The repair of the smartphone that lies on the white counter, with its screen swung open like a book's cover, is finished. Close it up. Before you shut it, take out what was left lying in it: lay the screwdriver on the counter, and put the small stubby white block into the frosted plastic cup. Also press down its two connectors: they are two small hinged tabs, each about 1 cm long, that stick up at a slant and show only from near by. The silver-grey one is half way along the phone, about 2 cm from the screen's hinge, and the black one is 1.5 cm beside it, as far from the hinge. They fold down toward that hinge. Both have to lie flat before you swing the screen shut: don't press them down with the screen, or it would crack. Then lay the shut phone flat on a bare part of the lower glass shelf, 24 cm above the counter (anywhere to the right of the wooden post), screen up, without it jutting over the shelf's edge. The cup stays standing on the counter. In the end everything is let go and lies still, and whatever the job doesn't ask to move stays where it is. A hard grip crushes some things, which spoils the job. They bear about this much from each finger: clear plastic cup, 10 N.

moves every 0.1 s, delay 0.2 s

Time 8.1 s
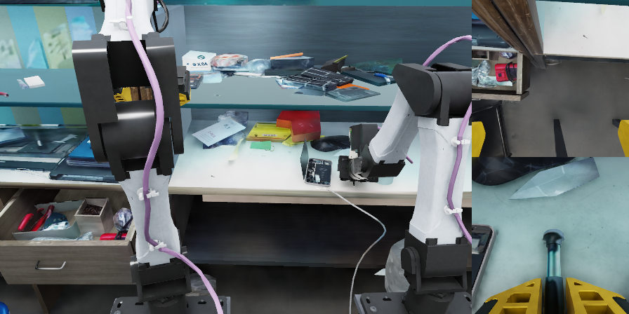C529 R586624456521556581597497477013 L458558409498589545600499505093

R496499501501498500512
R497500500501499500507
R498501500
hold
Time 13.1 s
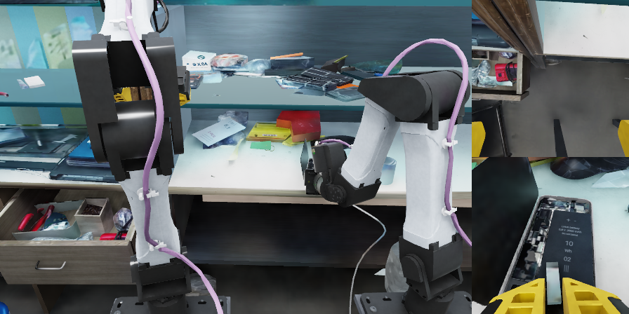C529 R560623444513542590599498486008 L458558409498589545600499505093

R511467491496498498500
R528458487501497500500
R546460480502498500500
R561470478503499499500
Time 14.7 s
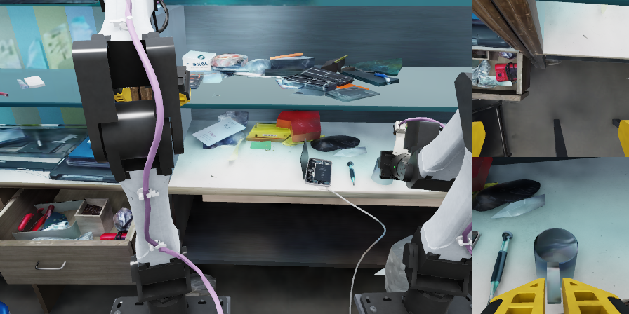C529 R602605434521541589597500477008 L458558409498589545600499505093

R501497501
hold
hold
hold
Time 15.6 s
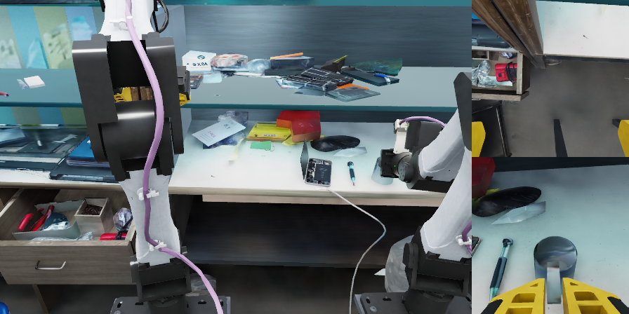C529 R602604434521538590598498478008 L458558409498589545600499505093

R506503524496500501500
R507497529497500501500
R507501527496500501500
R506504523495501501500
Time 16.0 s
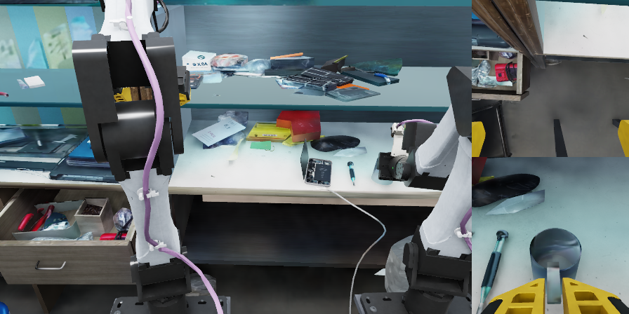C529 R603608438520543588598498478008 L458558409498589545600499505093

R506505521495501501500
R504502515496501501500
R503501509
R502501504
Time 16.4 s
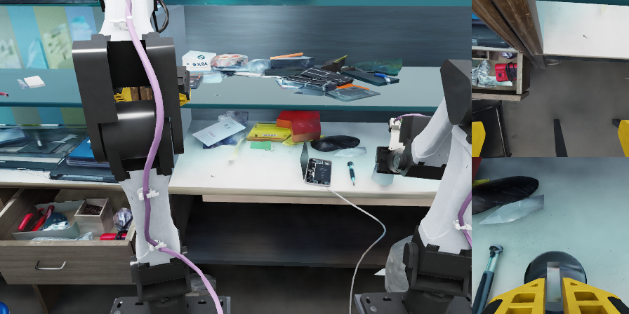C529 R605609445520545587598498478008 L458558409498589545600499505093

R502500503
R502500504
R502499504
R502499504
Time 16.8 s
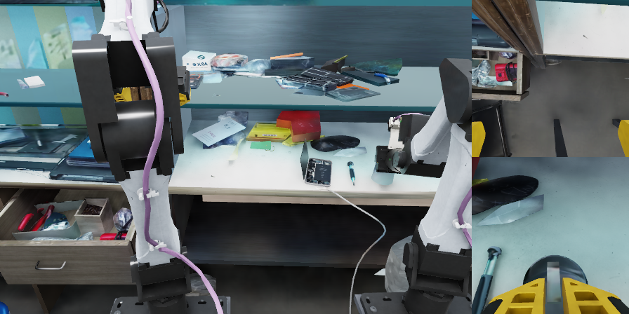C529 R605609446520546586598498478008 L458558409498589545600499505093

R501501501
R501502500
hold
hold
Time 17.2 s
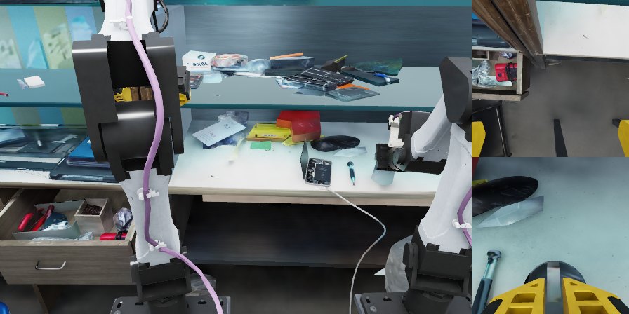C529 R605609447520547586598498478008 L458558409498589545600499505093

hold
R500498501
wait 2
R500499501501500500514
R500499500501500500510
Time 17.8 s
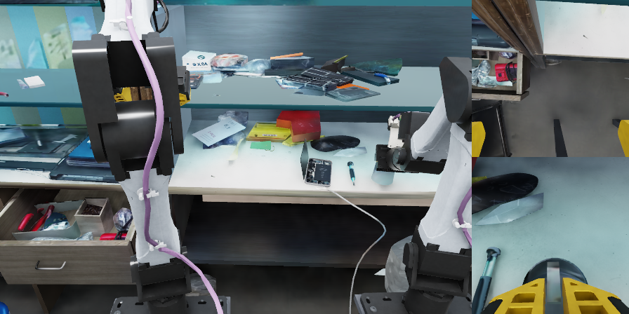C529 R605609447520548585598498478008 L458558409498589545600499505093

R500499500501500500505
R500499500
hold
hold
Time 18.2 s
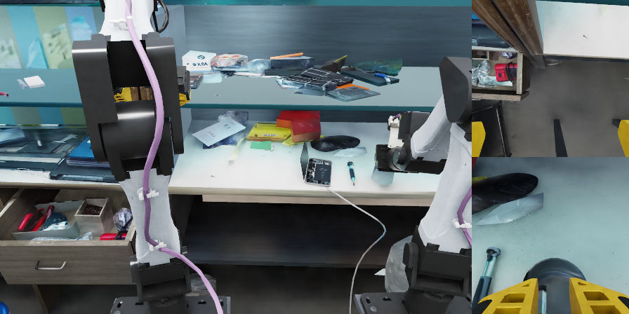C529 R605609447520548585598498478018 L458558409498589545600499505093

hold
hold
hold
hold
hold
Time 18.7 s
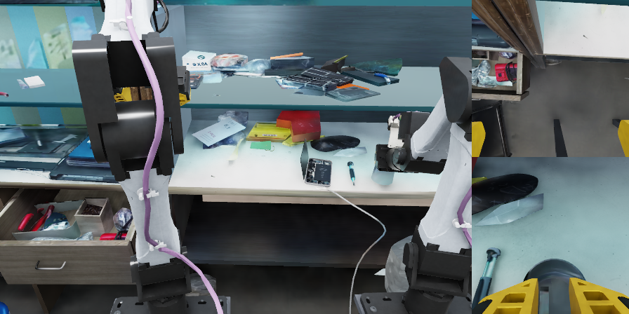C529 R605609447520548585598498478018 L458558409498589545600499505093

hold
hold
hold
R499499495498499501500 L504500507505497500500
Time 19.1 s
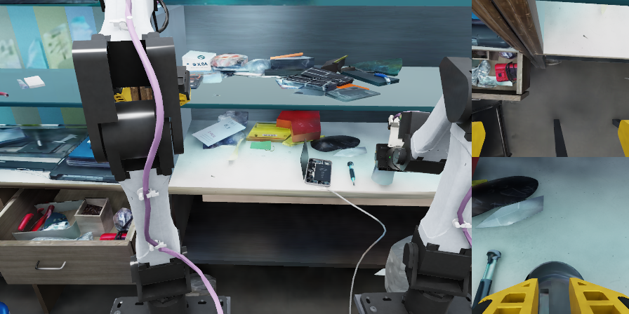C529 R605609447520547586598498478018 L458558409498589545600499505093

R498497491496499501500 L508500514511494501500
R500493480496498501500 L525506518518493501489
R502487471497497501500 L538506520524492501489
R504486463498497501500 L551508519528492500483
R503492458496495501500 L556508521531491498489
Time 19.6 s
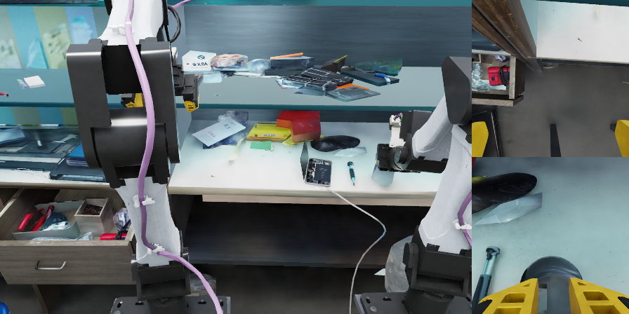C529 R606608445520548585597499478018 L465564411499587549600499505086

R501498457495495501500 L559511522532491497484
R501500456495495501500 L561511523532491495490
R502497463497496500500 L562509524532491494485
R503494469498498499500 L563507523532491492490
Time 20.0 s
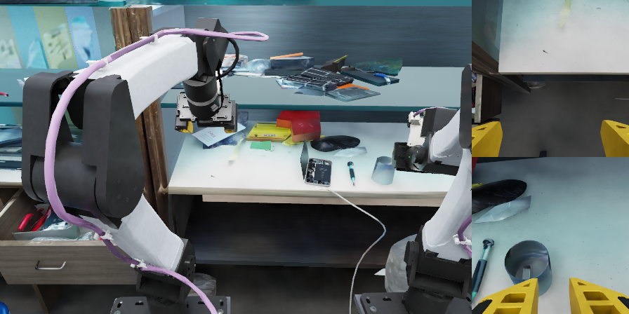C529 R610602435521546586597500476018 L485574411501579562600499500068

R499498480498497500500 L564509524530490491484
R494504487497496500500 L565514524527489491489
R492508492496495501500 L563518525524488493484
R491509493496496501500 L562519525523487493489
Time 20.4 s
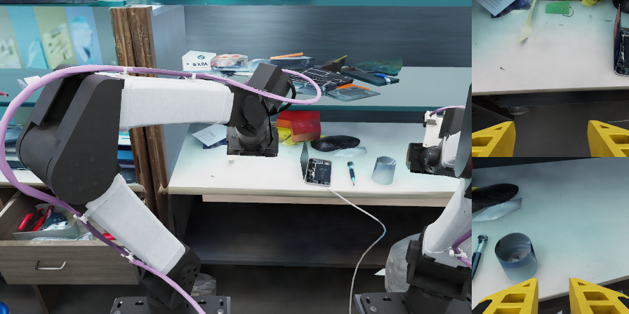C529 R614597426524544587597499474018 L511588413504563578600499495046

R493507494497496501500 L560520527520486494484
R493506494497497500500 L560520528519485495490
R494505495497497500500 L564514536518487495486
R496501497 L567510541517488494491
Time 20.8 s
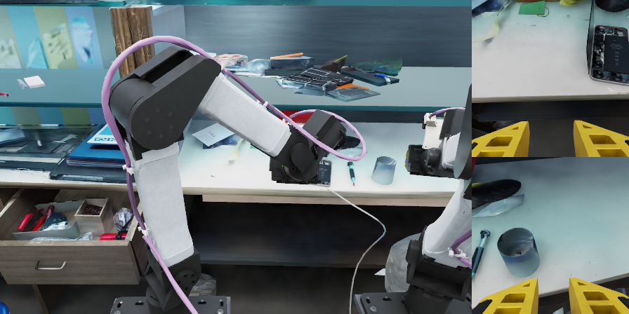C529 R613599426522545586597499475018 L530602417500555584600503498028

R498500499 L557509553513492495492
L548510562510494497500
L531508569508496498500
R501498501 L517508576506496499500
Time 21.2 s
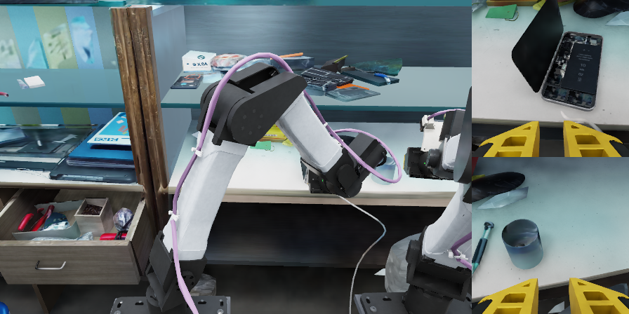C529 R612600424520548585598499478018 L554615430494546588600503505012

R501498501 L504507567504497499500
R501498501 L501506556503499499500
R501498501 L501506541502500499500
R501498501 L502505534502500499500
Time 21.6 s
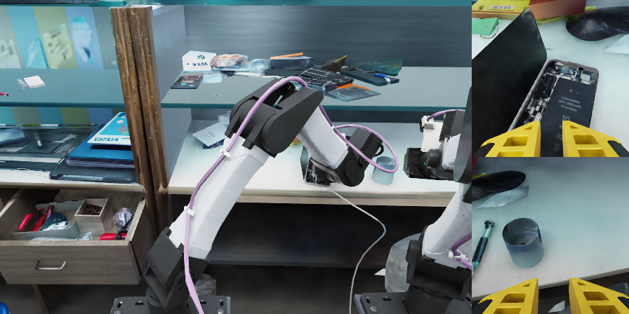C529 R612600424519548585598499478018 L559620451490543590599502510011

R501498501 L503503523
R501498501 L502501515
R501498501 L502499509
R501498501 L503498508
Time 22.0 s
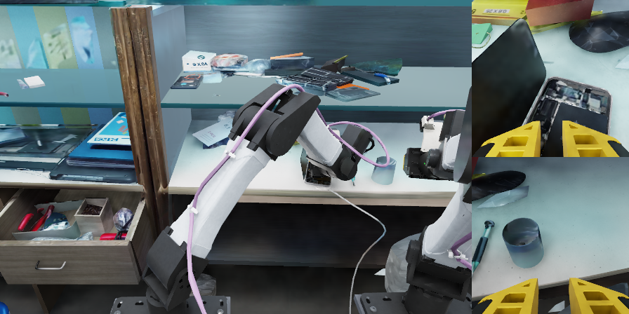C529 R612600424519548585598499478018 L558622459490543590599502511011

R501498501 L503498508
R501498501 L502498508
R501498501 L501499507
R501498501 L500500505
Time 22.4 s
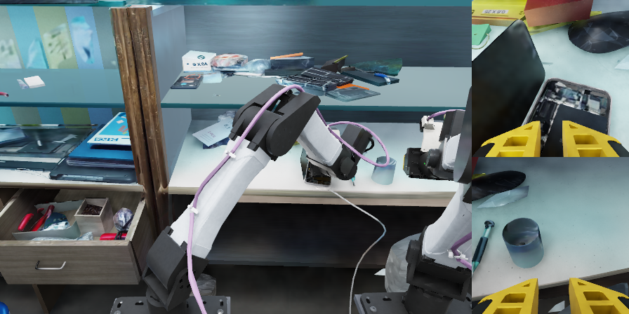C529 R612600424519548585598499478018 L559622459490543590599502510011

R501498501 L499500503
R501498501
R501498501
R501498501
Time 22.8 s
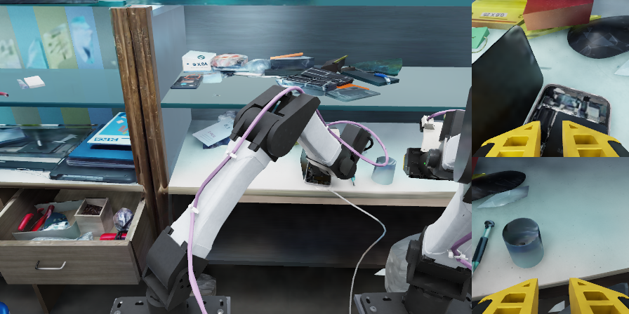C529 R612600424519548585598499478018 L559621461490541591599501510011

R501498501
R501498501 L501502506500499501500
R501498501 L501504512499498501500
R501498501 L502504517499498501495
R501498501 L499505517499498502495
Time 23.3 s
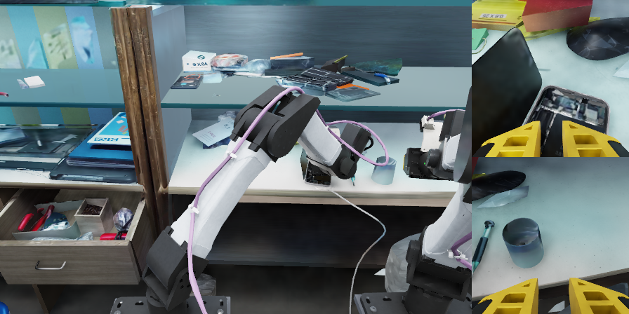C529 R612600424519548585598499478018 L560621462490540591599500511011

R501498501 L497507509498498503495
L497509502497499504500
L496512497497500503500
L496514496497500503500
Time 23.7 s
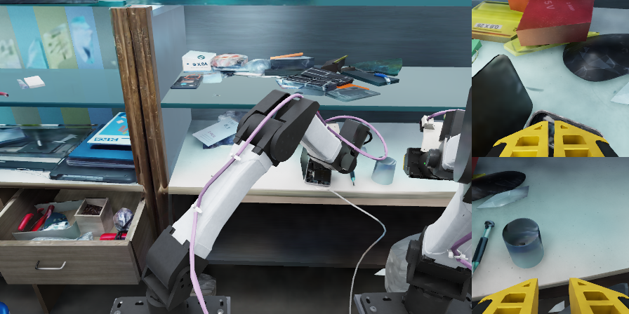C529 R612600424520548585598499478018 L561620468489538592599497513000

L495518497497500502500
L493522497497500503500
L491525497497500503500
L489527497497500503500
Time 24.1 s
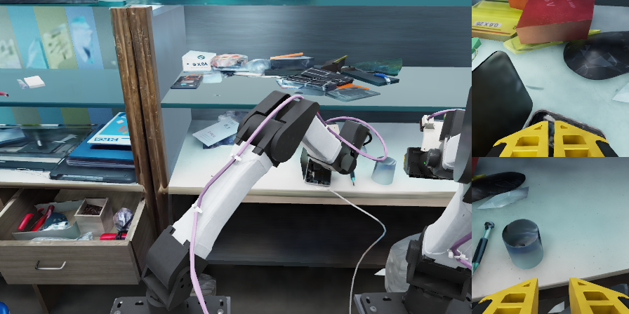C529 R612600425520548586598499478018 L561621468489539592599497513000

L490523496497500503500
L492521495497500503500
L492521494496500504500
L492521494496500504500
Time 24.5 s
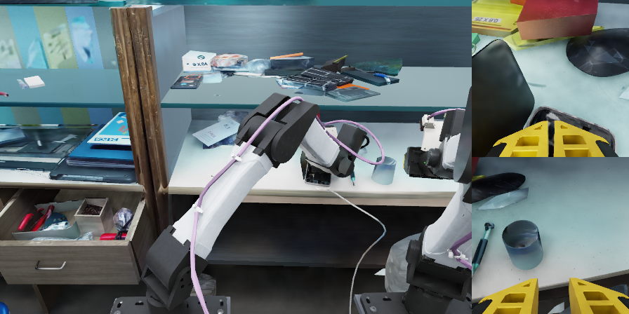C529 R612600425520548586598499478018 L560623469489538592599497513000

L492521494496500504500
L492521494496500504500
L492521494495500504500
L492521494494500505500
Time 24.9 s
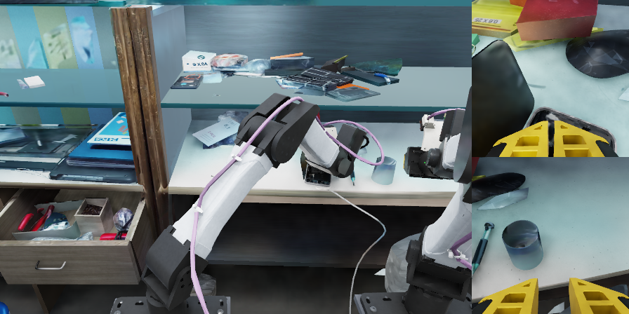C529 R612600425520548586598499478018 L560623469490537592599496513000

L492521494494500505500
L492521494494500505500
L493525493494500505500
L496528493494501505500
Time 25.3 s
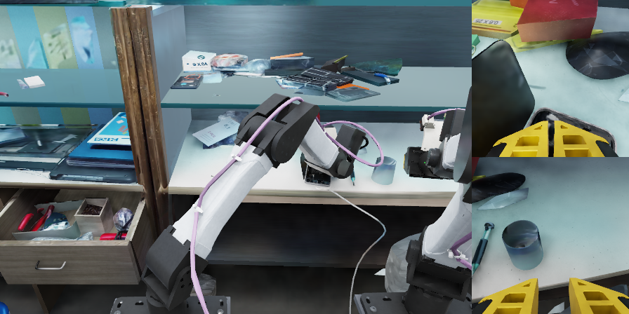C529 R612600425520548586598499478018 L560623469490536593599495513000

L498525493494501505500
L498525493494501505500
L498525493494501505500
L499525493494501505500
L499518493495501506500
L500512493495500507500
L502501494497500507500
L505489495498500507500
L507483495499500506500
L509477496501500504500
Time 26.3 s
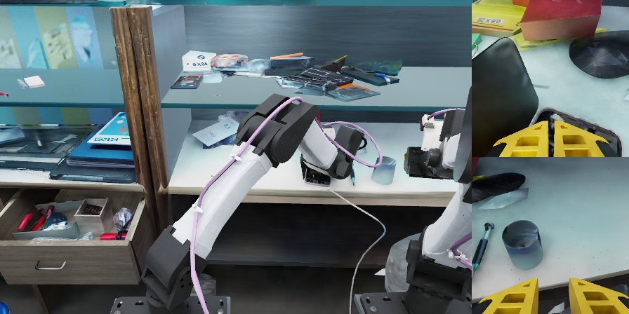C529 R612600425520548586598499478018 L559624469489537592599496513000

L508477498
L507477498
L507477498503499500500
L507477498503499500500
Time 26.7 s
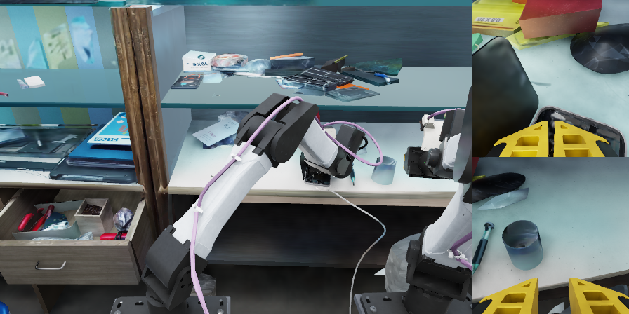C529 R612600425520548586598499478018 L559624469488539592599500513000

L507477498503499500500
L507477498503499500500
L507477499504499500500
L508477499504499498500
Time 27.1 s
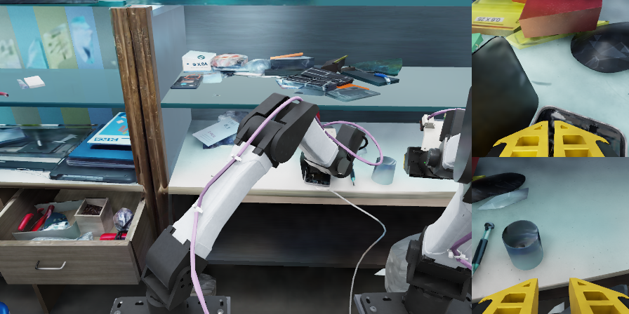C529 R612600425520548586598499478018 L559624469488539591599502513000

L507477501505500497500
L505478503505500496500
L502480505505499496500
L502481506505499495500
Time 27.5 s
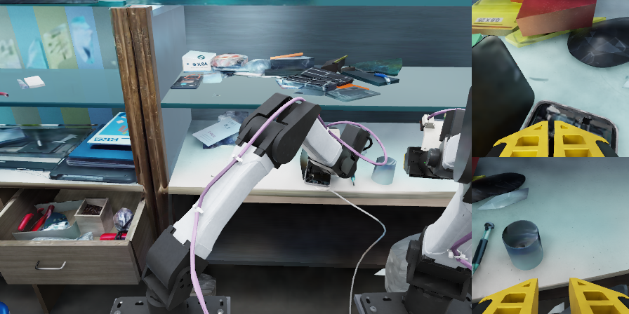C529 R612600425520548586598499478018 L560624467487540591599505512000

L502481505504499495500
L502484505504500495500
L501487504503500496500
L501492503502500497500
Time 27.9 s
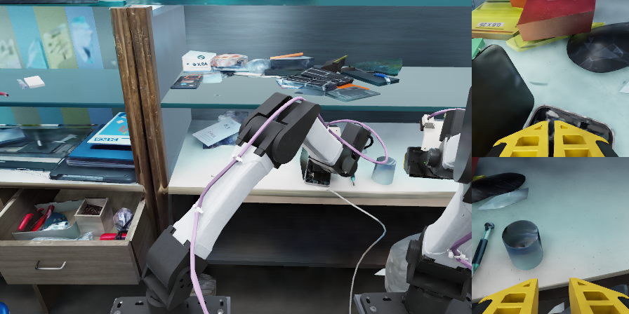C529 R612600425520548586598499478018 L560622468486538591599504513000

hold
L500503500
L500504500
L500504500
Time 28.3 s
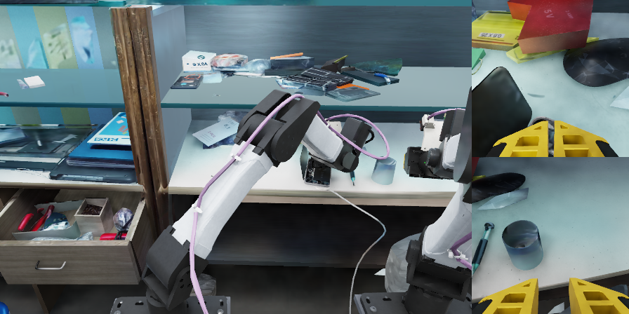C529 R612600425520548586598499478018 L561618469488536593599501513000

L500504499
L500504499
L500504499
L500504499
L500504499
L500504499
L500501494500502498506
L501498489501503496506
L498497475501505495509
L497493465501507493507
L498489449500510490511
L500487440500512488509
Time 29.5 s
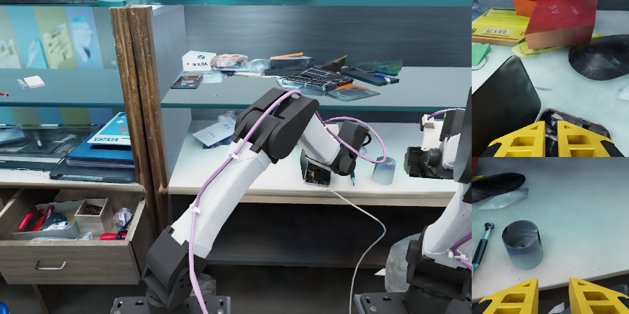C529 R612600425520548586598499478018 L558619465489536593599500512006

L502487434500517487515
L503488433499520486510
L494491451499525485517
L486492470498529483512
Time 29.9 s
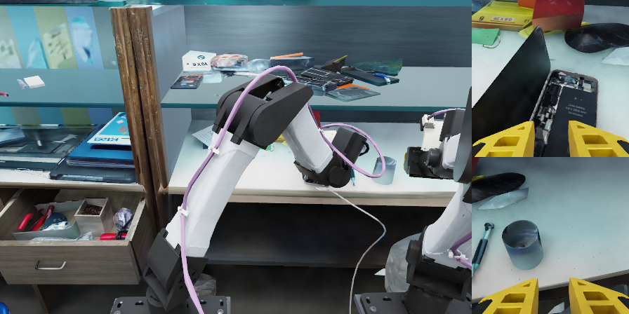C529 R612600425520548586598499478018 L555615445502537593600493500023

L478498494497525486515
L472502511497520490509
L486505523498512495505
L499508527498507499500
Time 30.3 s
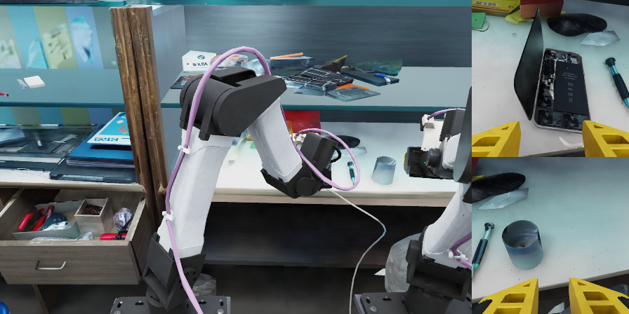C529 R612600425520548586598499478018 L547614437526539588596479481043

L511505527499505500500
L514507529499504500500
L507516518497503502500
L501523508495503504500
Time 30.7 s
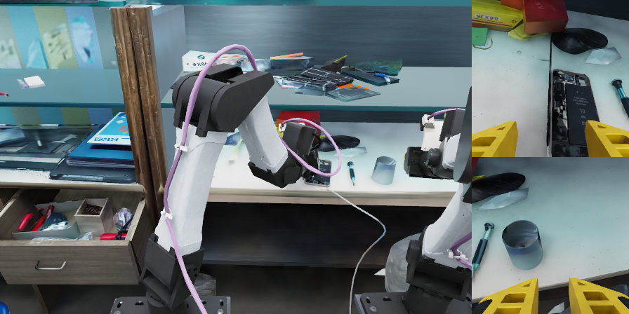C529 R612600425520548586598499478018 L544611446531535588594474478045

L500525500495503505500
L501524499495503505500
L501524500495503505500
L501524500495503505500
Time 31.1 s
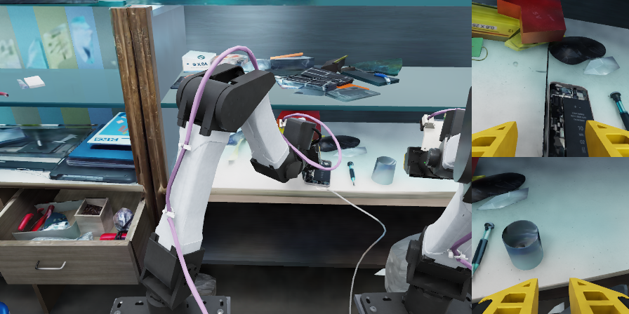C529 R612600425520548586598499478018 L545610450531534589593473477045

L500520500495502504500
L499512500497501503500
L500503501
hold
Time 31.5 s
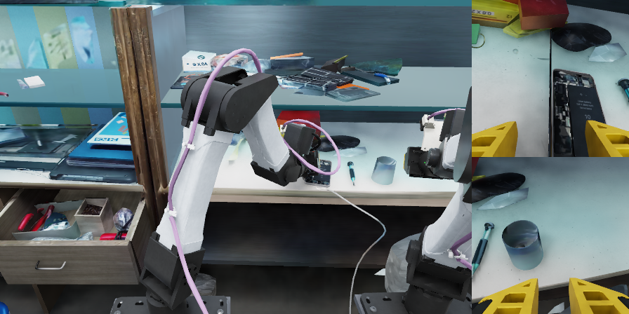C529 R612600425520548586598499478018 L545615449532539587594475477045

hold
hold
hold
hold
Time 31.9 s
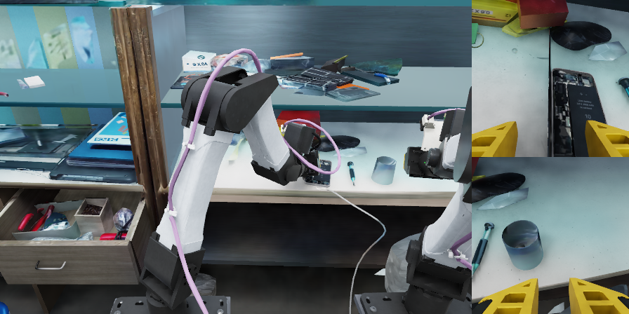C529 R612600425520548586598499478018 L545615449532539586594476476045

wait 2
L495498490501499499500
L491496481501498499500
L485498467500495501500
L481493458501492501500
L492484465504486505495
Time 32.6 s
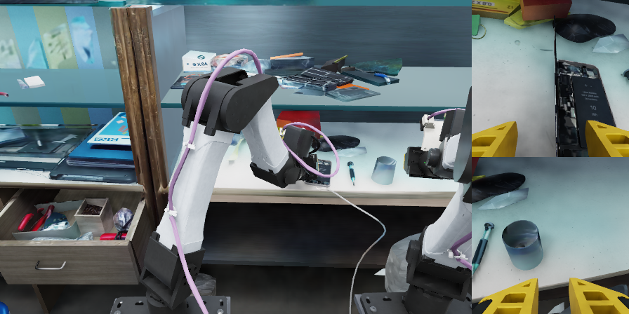C529 R612600425520548586598499478018 L543619447531542585595478477045

L502484475505481508495
L512490486504478512491
L516494493504476513491
L513502503501476513491
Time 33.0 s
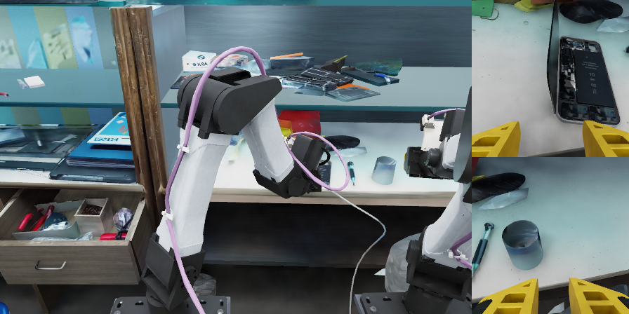C529 R612600425520548586598499478018 L544618437521544587598485484040

L505512507497477513491
L496513513495477512491
L493510515496478511492
L492509516496479510492
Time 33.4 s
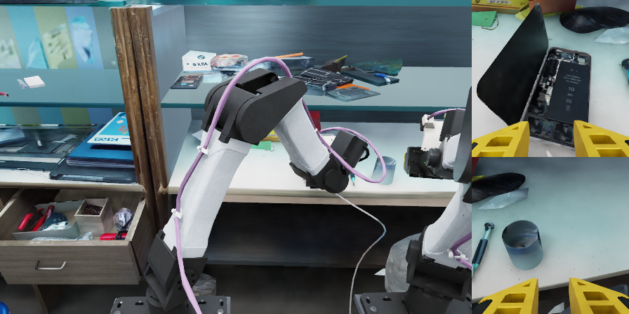C529 R612600425520548586598499478018 L554617440503544590600493500026

L491509515496480509495
L489510515497482508500
L486509516497482506500
L484509516498483505500
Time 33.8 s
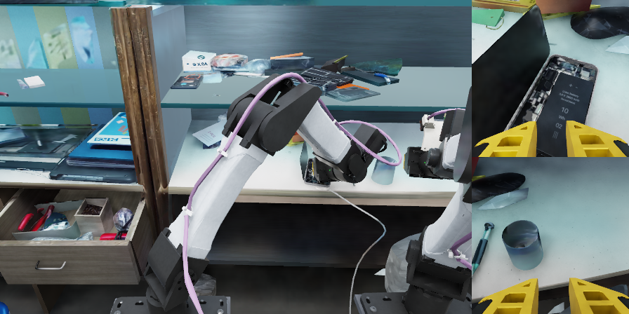C529 R612600425520548586598499478018 L559618447488547587599497516017

L484508516499484503500
L483508514499486503500
L484508513500487503500
L486506513501488502500
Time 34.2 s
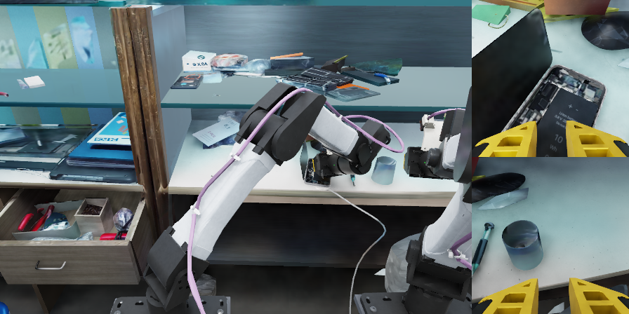C529 R612600425520548586598499478018 L560620454478550584596496528017

L489504513502490502500
L489502506502492503500
L488501501502494504500
L488501497501495505500
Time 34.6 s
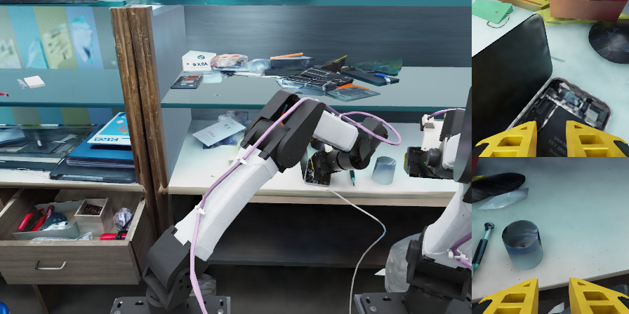C529 R612600425520548586598499478018 L560621460474551582594493534017

L489501497502495505500
L489501497502495505500
L490500497502495505500
L491501497501496505500
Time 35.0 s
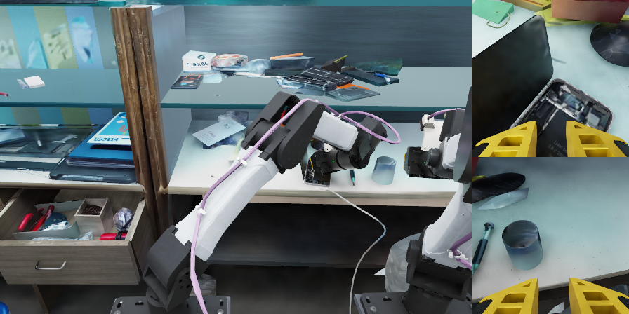C529 R612600425520548586598499478018 L560621460473551582593493535017

L494501498501497504500
L497500499
hold
L501498499
